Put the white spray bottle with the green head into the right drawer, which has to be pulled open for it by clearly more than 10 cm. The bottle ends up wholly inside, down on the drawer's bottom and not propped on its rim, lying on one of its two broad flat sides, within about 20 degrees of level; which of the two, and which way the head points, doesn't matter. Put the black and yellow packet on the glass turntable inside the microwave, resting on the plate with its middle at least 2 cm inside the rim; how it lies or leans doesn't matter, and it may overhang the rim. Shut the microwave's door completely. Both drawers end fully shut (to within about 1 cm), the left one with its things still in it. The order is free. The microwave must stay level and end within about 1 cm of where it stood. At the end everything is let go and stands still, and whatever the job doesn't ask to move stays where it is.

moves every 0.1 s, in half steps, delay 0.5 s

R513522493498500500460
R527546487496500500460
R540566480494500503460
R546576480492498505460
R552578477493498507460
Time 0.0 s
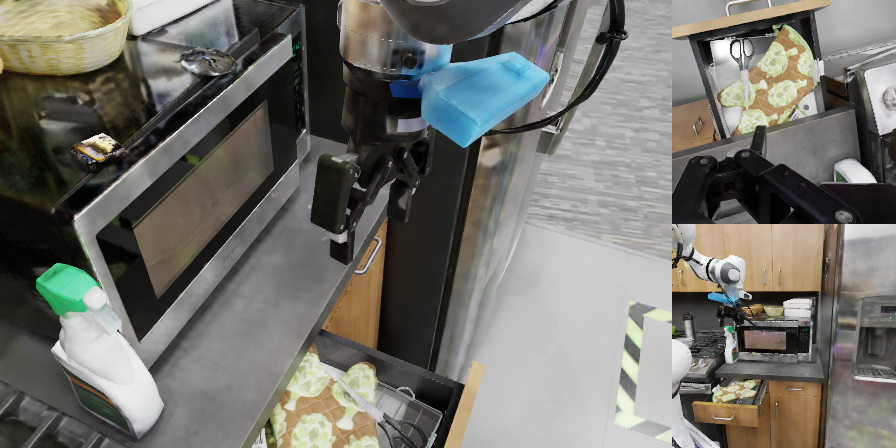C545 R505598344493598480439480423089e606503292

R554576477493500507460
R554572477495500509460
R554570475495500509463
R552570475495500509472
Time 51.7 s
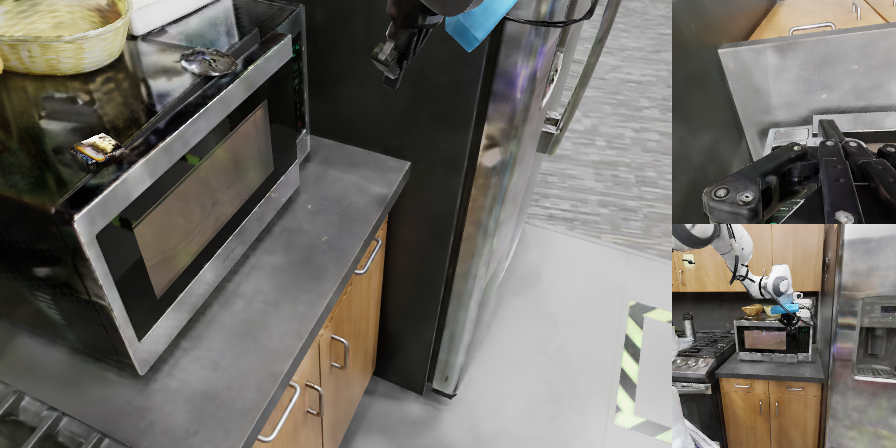C545 R516605428485596524443511419000e596508322

R522534482485502495500
R522530482487502495500
R521520486490502497500
R515512491494502497500
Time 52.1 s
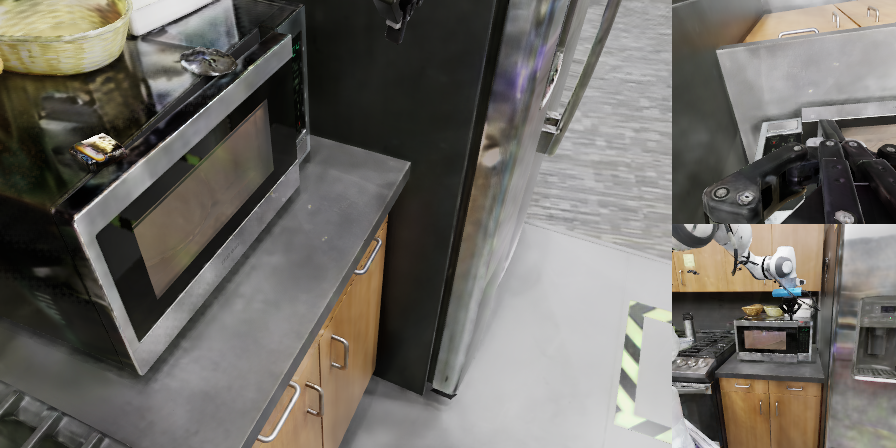C545 R516588428486598514444504417000e596508322

R509506493
R504502496
hold
hold
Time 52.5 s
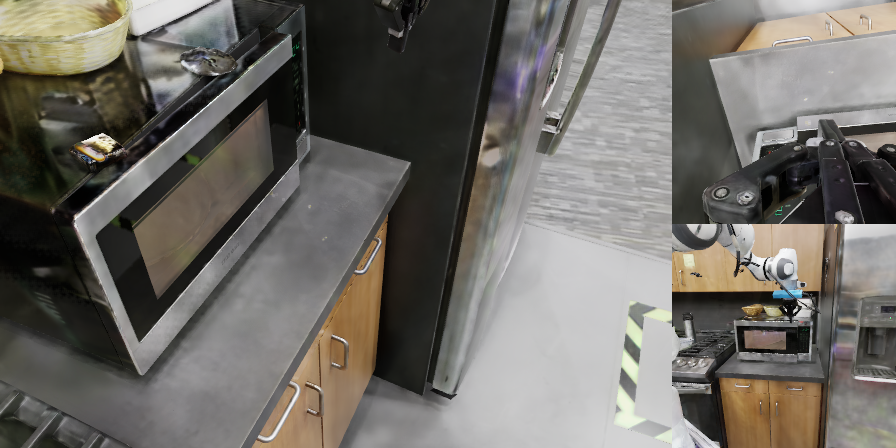C545 R517591426487599510443501418000e596509324

hold
hold
R494498505502500502500e498500500
R469492517503498510500e495506513
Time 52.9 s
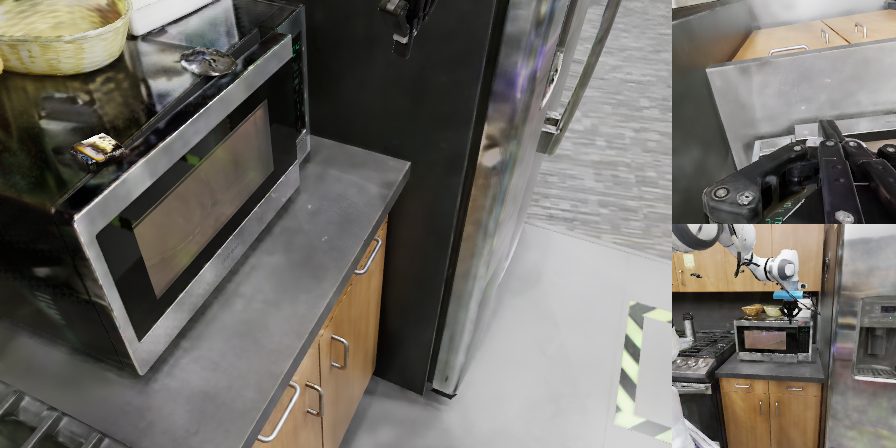C545 R518592425488599508443499418000e596509324

R435486536504494520500e487516531
R393482560507490529500e473530555
R359488582510486537500e457544574
R336500596512482539500e438560586
R323512599516482537500e418572588
R318522596519482532500e403580579
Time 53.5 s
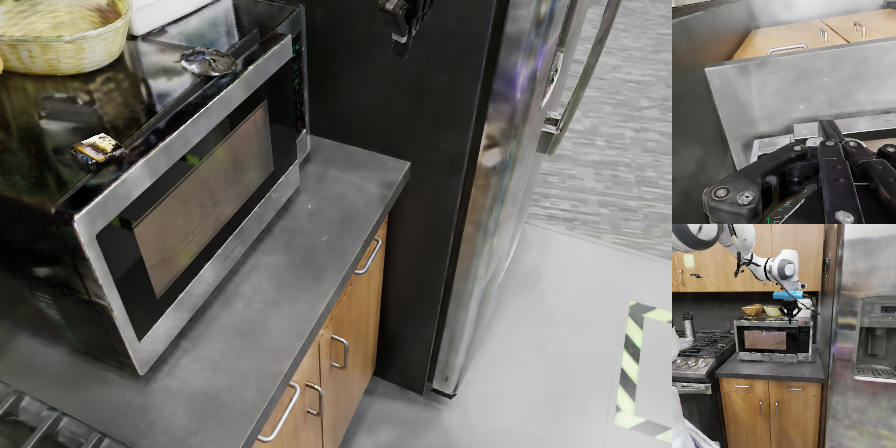C545 R517591425487599507443499418000e596510325

R319524583525482526500e394584564
R334522568526482520500e394580548
R358516554525484514500e406570531
R395508542521488508500e428556521
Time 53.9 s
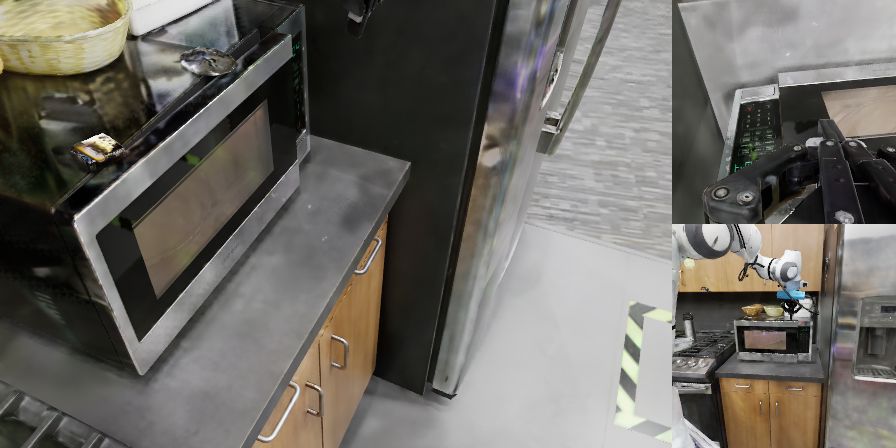C545 R503588432472596509448493415000e593513330

R435502534516494504500e453538512
R465496529512496503500
R480496526510498503500
R486496521508500503500
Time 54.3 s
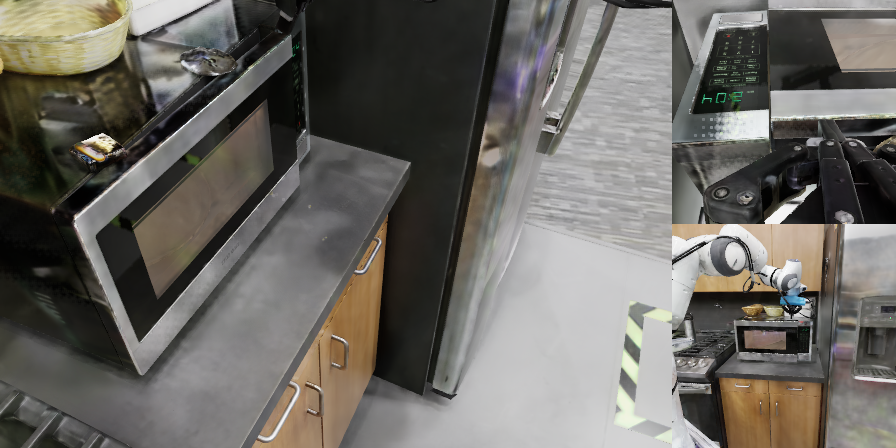C545 R479591442458590513457493410000e580522339

R487500515506500503500
R485502513506500501500
R487504511506498501500
R489504507
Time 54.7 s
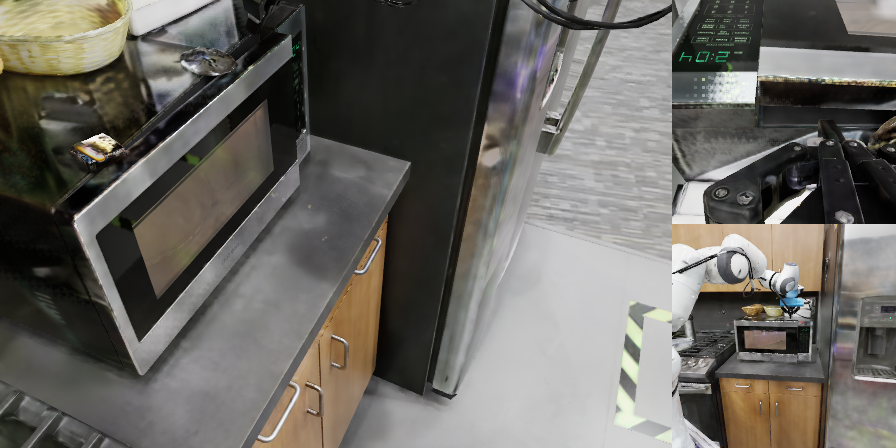C545 R467593445455588517461497408000e573528342

R492502505
hold
hold
R504496500
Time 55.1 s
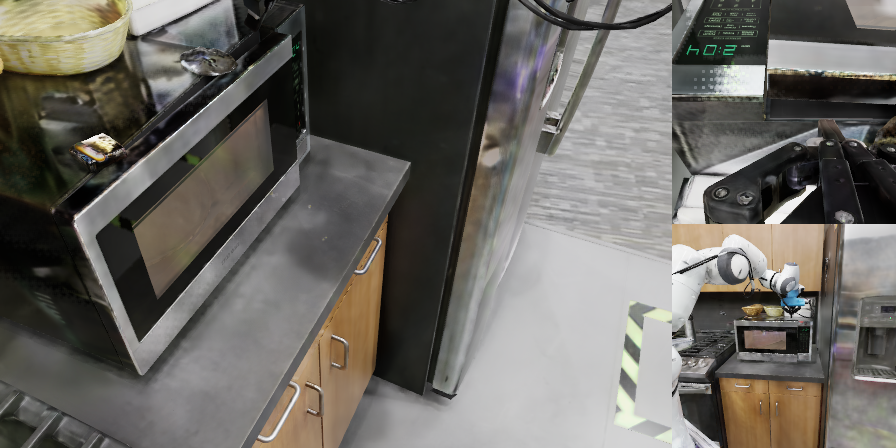C545 R467592446454587518461498408000e572528342

hold
hold
R502500498
R502500498
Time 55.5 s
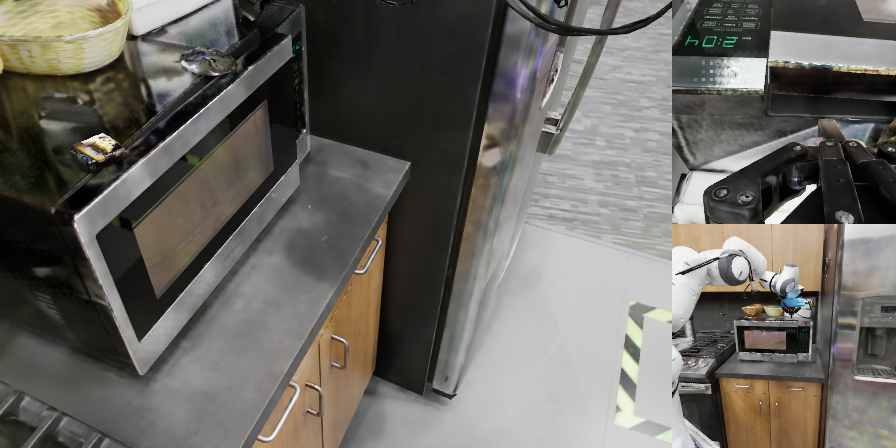C545 R465593447454586519462500408000e571529342

R502500498
R502500498
R502500498
R502512498
R502524498
R502534498
R500542500
R509538493
R519532486
R532520475
R545508466
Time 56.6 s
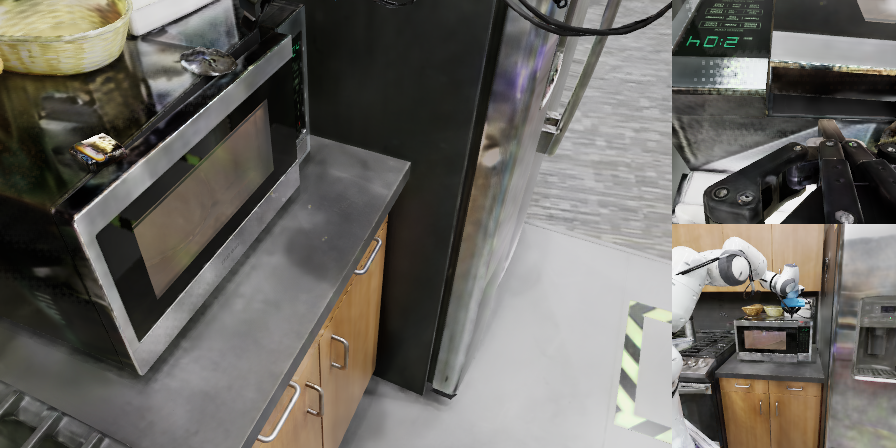C545 R465593447454586519462500408000e571529342

R556498455
R561494446
R560494436500500496500
R558496430498498496500
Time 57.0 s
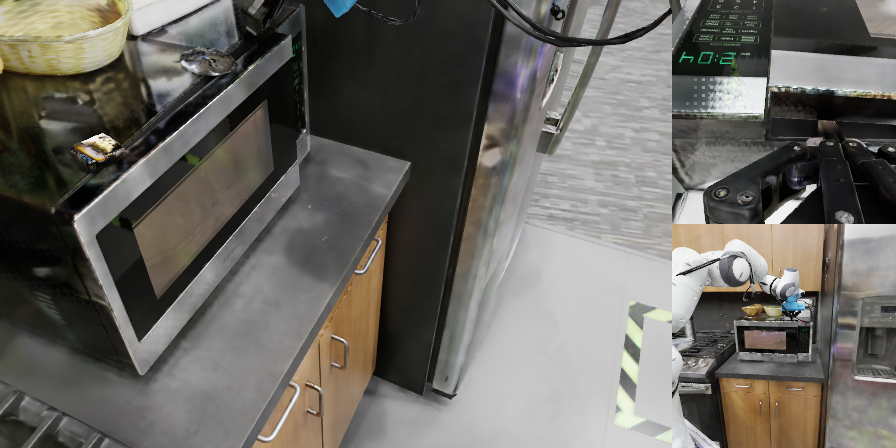C545 R466598447454587519462500408000e571530343

R554498415497496492500
R555500402497494490500
R552502393497492486500
R552502387497492484500
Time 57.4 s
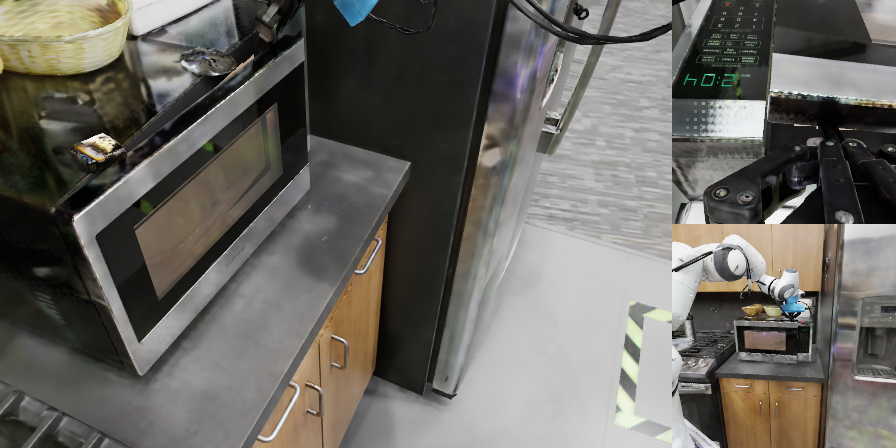C545 R471599444453586519461500408000e574525339

R551504385496492482500
R553504382494490480500
R553506380494492478500
R553506380494492478500
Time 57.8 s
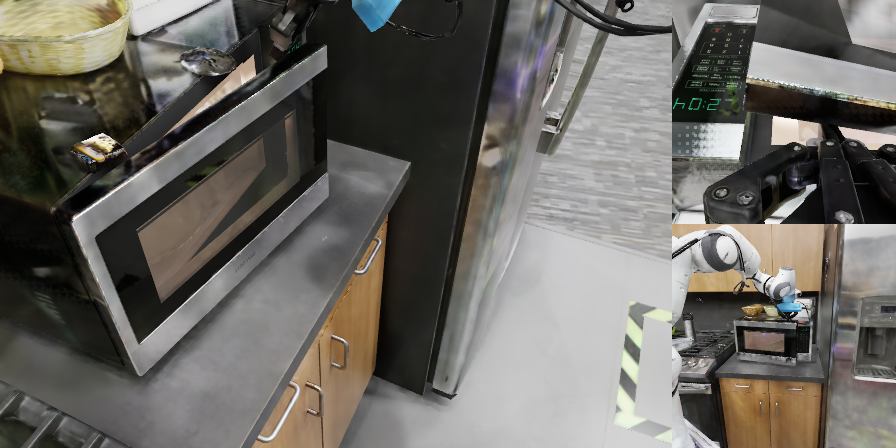C545 R477599435456588517463500407000e578519333

R549504381494494478500
R545504381494496480500
R539504382496496480500
R535504382496496482500
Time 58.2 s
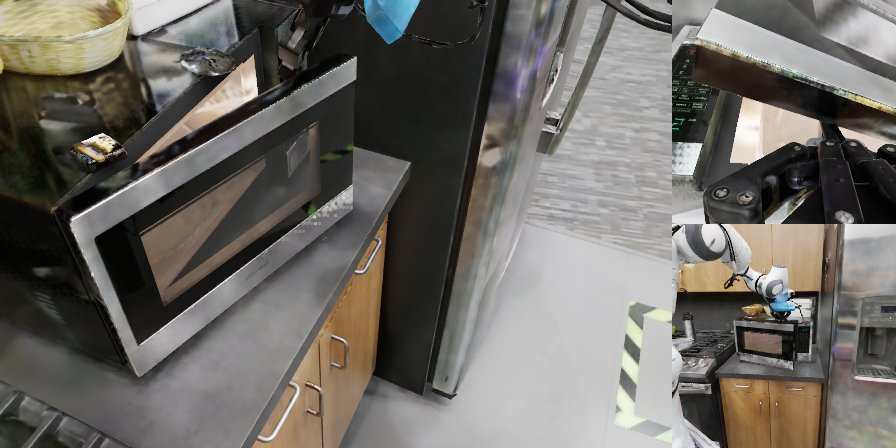C545 R480599422459590514468500405000e582513325

R529504383496498482500
R525504383497498484500
R519502386499500486500
R514502388499500486500
